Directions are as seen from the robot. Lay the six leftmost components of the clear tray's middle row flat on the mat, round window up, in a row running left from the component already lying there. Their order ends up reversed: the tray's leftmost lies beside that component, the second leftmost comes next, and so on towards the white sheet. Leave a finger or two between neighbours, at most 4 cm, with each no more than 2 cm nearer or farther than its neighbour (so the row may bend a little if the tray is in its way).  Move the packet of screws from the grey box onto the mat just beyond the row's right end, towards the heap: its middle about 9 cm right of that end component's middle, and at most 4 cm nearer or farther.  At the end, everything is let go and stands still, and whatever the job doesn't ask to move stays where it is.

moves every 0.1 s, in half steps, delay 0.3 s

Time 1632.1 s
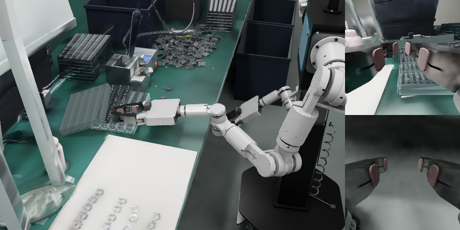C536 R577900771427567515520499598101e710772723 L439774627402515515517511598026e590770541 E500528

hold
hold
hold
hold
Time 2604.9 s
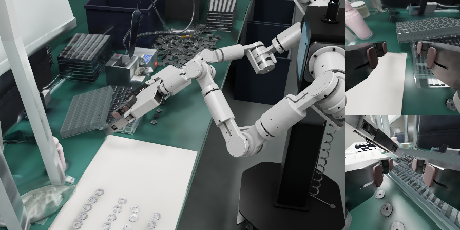C536 R459775646423522440440507580069e613763754 L437776612424564510519507598101e563756552 E500528

R500506500 B500500507
R500508502 B500500507
R500508502
R500508502 L500500498
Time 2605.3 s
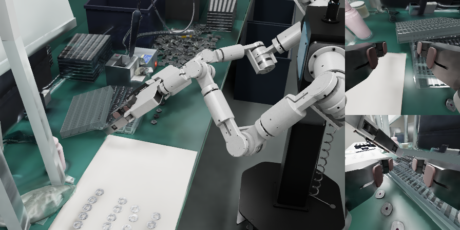C536 R459775646423522440440508580069e613763754 L437776612424564510519507598101e563756553 E500528

R502506502 L501500496
R500506502 L501500496
R500506500 L501502496
R502508500 L502502498
R502508502 L502502498
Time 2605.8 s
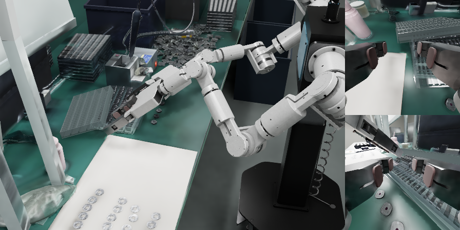C536 R459775646423522440440508580069e613763754 L437776612424564510519507598101e563756552 E500528

R500506500
R500506500
R500508502
R502508502
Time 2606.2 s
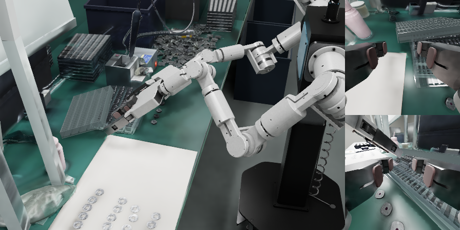C536 R459775646423522440440508580068e613763754 L437776612424564510519507598101e563756552 E500528

R502506502
R500506500
R500508500
R502508502
R502508502
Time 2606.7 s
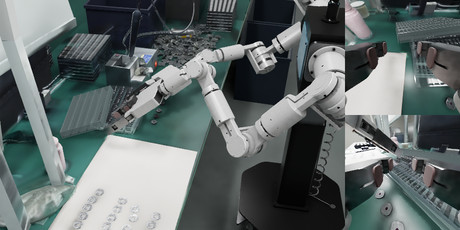C536 R459775646423522440440508580069e613763754 L437776612424564510519507598101e563756552 E500528

R500506500
R500506500
R500508502
R502506502
R500506502 L500502502
R500508500 L499502504
R502508500 B500500507
R502506502 L498500500 B500500507
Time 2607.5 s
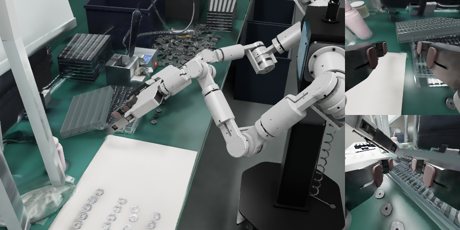C536 R459775646423522440440508580069e613763754 L437776612424564510519507598101e563756552 E500528

R500506502 B500500507
R500508502 B500500506
R500508502
R500506502
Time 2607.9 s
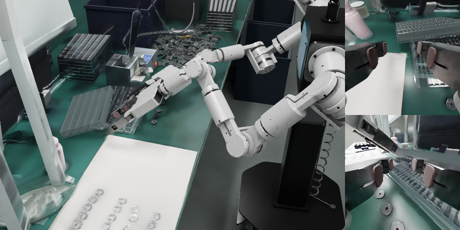C536 R459775646423522440440508580069e613763754 L437776612424564510519507598101e563756552 E500528

R500506502
R500506502
R502508502
R502508500
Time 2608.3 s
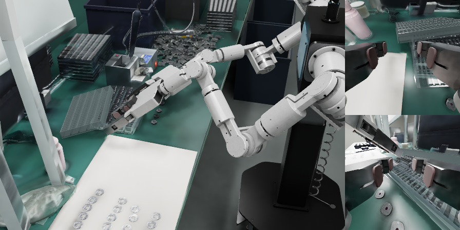C536 R459775646423522440440508580069e613763754 L437776612424564510519507598101e563756552 E500528

R500506500
R500506502
R500508502
R500508502
R502506500
R502506500 L498502498
R500506502 L497502496 B500500507
R500508502 B500500507
R500508502 B500500508
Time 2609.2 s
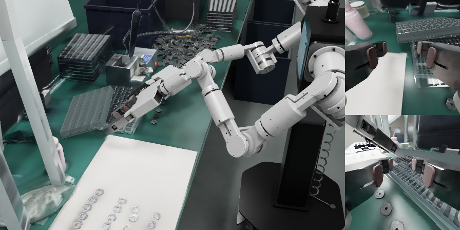C536 R459775646423522440440507580069e613763754 L437776612424564510519507598101e563756552 E500528

R500508502 B500500508
R502506502 B500500506
R500506502
R500508502
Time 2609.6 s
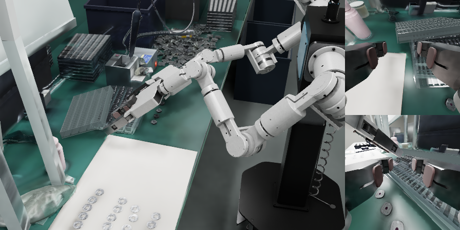C536 R459775647423522440440508580069e613763754 L437776612424564511519507598101e563756552 E500528

R502508500
R500506500 B500500505
R500508502 B500500507
R500508502 B500500505
R500506502
R502506502
R502508500
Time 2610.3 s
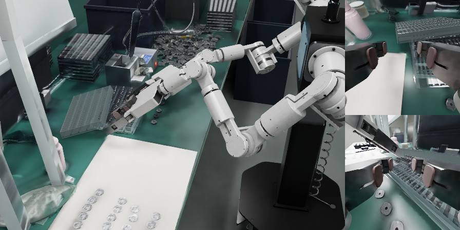C536 R459775647423522440440508580068e613763754 L437776612424564511519507598101e563756552 E500528

R500508500
R500506502
R500506502
R502508500
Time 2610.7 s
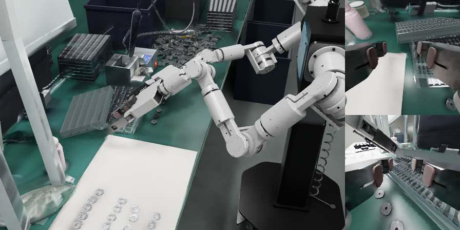C536 R459775647423522440440508580068e613763754 L437776612424564511519507598101e563756552 E500528

R502508502 L498502502
R500506502 L497500505
R500506500 L496500503
R502508500
R502508502
R500506502
R500506500
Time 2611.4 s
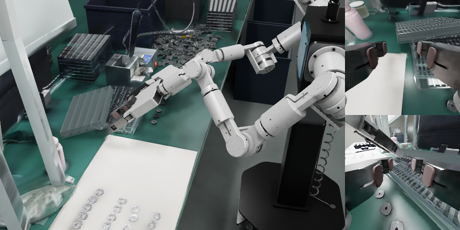C536 R459775647423522440440508580068e613763754 L436776612424564510519507598101e562756552 E500528

R500506500
R502508500
R502508502
R500506502
R500506500
R502508500
R502508502
R500506502
R500506500
R502508500
R502508502 L502502502
R500506502
R500506500 L502500502
R500508500
R500508502
R502506502
R502506502
R500508502 B500500506
R500506502 B500500506
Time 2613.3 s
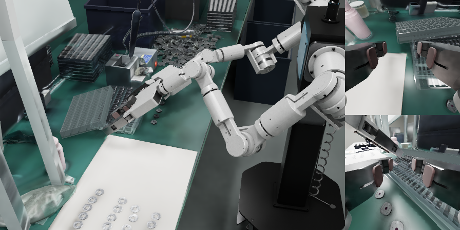C536 R459775647423522440440508580068e613763754 L436776612424565510519507598101e562756553 E500528

R500506502
R500508500
R502508500
R500508502
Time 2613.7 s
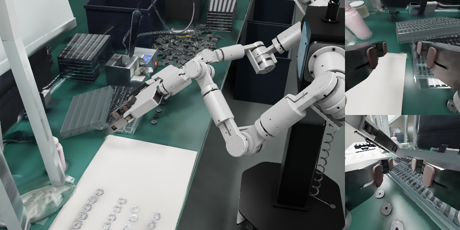C536 R459775647423522440440508580069e613763754 L436776612424565510519507598101e562756553 E500528

R504510499
R504504501 B500500505
R502506500 B500500508
R500506502 B500500507
R500506502
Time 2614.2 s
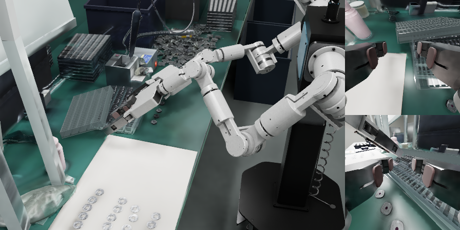C536 R459775647423523440440508580069e613763754 L436776612424565510519507598101e562756553 E500528

R500506502
R500506502 L501500496
R500506500 L500498492
R502506500 L500500492
R500506502 L501498496
R500506502 L500494500
R502506500 L500492500 B500500508
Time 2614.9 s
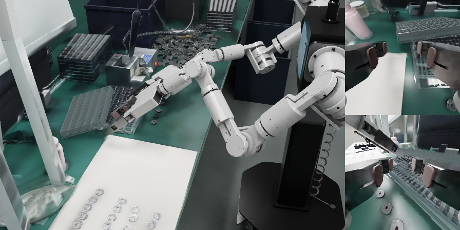C536 R459775647423523440440508580069e613763754 L437776612424565510519507598101e562756552 E500528

R500506502 L502490500 B500500507
R500508502 L504494499 B500500506
L504498499
R500504500 L504500499
